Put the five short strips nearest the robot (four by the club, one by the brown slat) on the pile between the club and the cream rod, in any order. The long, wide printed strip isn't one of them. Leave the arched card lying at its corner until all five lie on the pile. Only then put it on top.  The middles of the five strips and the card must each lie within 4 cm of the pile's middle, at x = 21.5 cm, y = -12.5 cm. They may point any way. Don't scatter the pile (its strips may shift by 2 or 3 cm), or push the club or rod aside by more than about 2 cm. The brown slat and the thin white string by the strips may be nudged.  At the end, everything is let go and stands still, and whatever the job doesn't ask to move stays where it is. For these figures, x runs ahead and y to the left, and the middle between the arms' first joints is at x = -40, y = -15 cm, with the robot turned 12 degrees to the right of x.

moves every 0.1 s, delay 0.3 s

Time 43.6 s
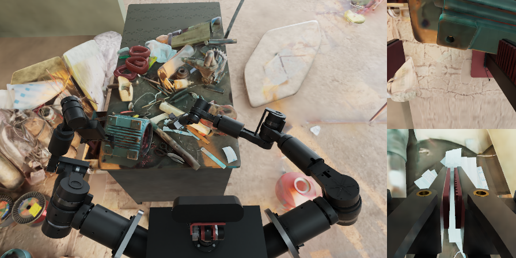C560 R461799432460581544573499568004e572716363 L389764376499600501600501502087e355737343

R500500500500500500514
hold
hold
hold
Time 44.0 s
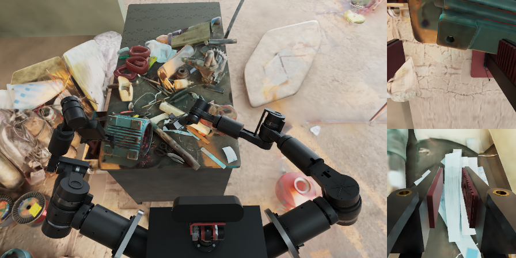C560 R461800432460581544573499568022e572716362 L389764376499600501600501502087e355737343

hold
R500494500
R500488500
R499486500
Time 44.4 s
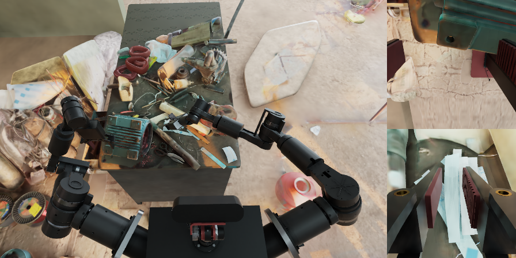C560 R461800432460581544573499568022e572716362 L389764376499600501600501502087e355737343

R500488500
R502489498499501500500
R504489496498503498500
R505488495497504498500
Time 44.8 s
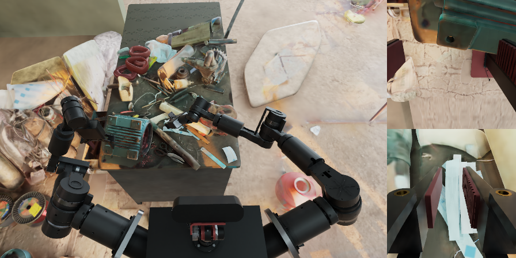C560 R461795432460581544573499568022e572714363 L389764376499600501600501502087e355737343

R505486495497504498500
R506487496497504498500
R504487495498504498500
R503490495498504498500
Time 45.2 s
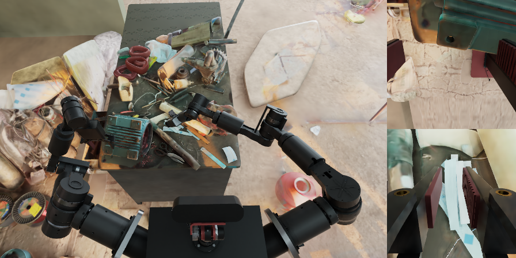C560 R464791431465584542577500564022e571711364 L389764376499600501600501502087e355737343

R501494497
R500498499
hold
hold
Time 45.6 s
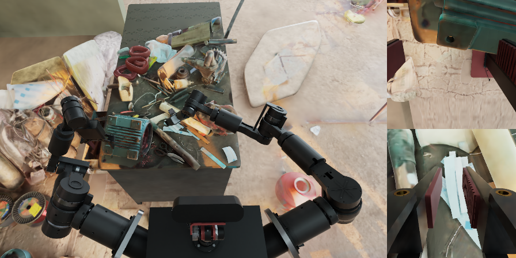C560 R465786429469585542580500561022e570708364 L389764376499600501600501502087e355737343

hold
R503501500e505501502
R513502500500498500500e517505508
R526505498499496500500e534509514
R540512493498494499500e547511517
R550517486497493497500e555512516
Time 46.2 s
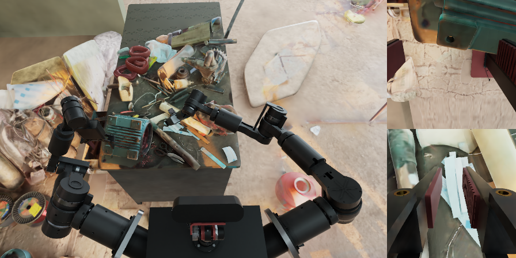C560 R466786428468585541579500561022e574708366 L389764376499600501600501502087e355737343

R555521478496493496500e557511512
R554521472496493496500e554508508
R546519473497494496500e545505505
R530513482498496497500e527503502
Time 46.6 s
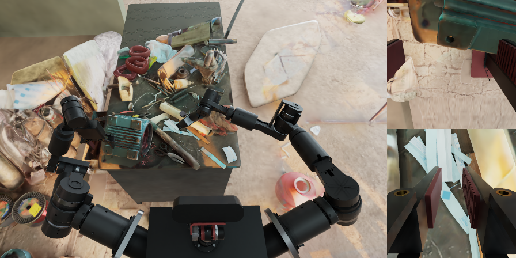C560 R484792423467588535573501569022e592712371 L389764376499600501600501502087e355737343

R513505493e511501500
R503501499
R500500500
hold
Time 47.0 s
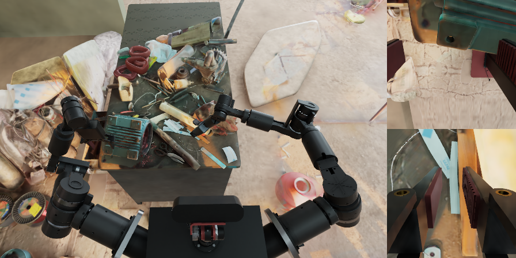C560 R498797415469590530568500573022e605714373 L389764376499600501600501502087e355737343

hold
R501504495500499500500
R501508490499498501500
R501510489498498501500
R502510489499498501500
R501509490499498501500
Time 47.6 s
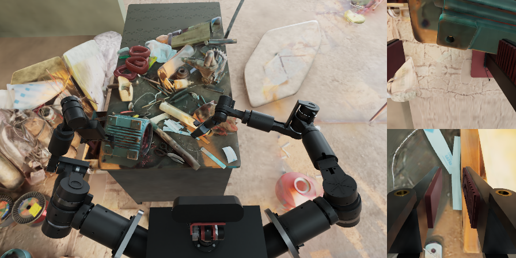C560 R498799413468590529567501574022e606715373 L389764376499600501600501502087e355737343

R501510495
R500511500
R500508500
R500505499
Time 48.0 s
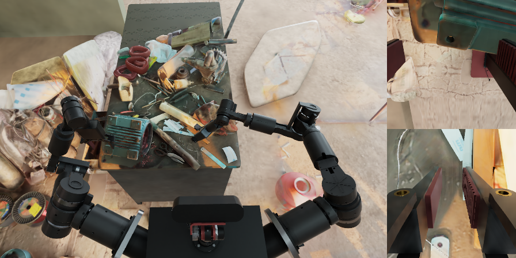C560 R498802409466590526565503576022e609717372 L389764376499600501600501502087e355737343

R498502495
R496501491
R496500492
R496500492
